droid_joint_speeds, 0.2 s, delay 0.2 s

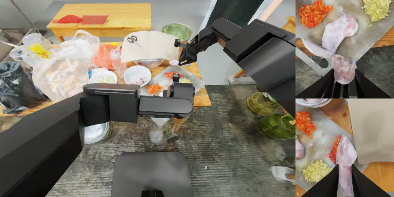R joints -68 14 56 -20 -16 72 22, 715 -159 105, 9 42 -90, 98 -18 1, 23. L joints 48 3 -92 90 34 89 -89, 462 -85 88, 25 -2 -97, -8 -100 0, 36. Torso joints 55. Base. Camera 219 26 557, 50 0 -87, 0 -100 0

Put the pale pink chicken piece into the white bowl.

[0.00, 0.00, 0.00, 0.00, 0.00, 0.00, 0.00, 0.86, 0.00, -0.37, 0.36, 0.17, 0.16, -0.66, 0.23, 0.69, 0.000, 0.000, 0.000, 0.00]
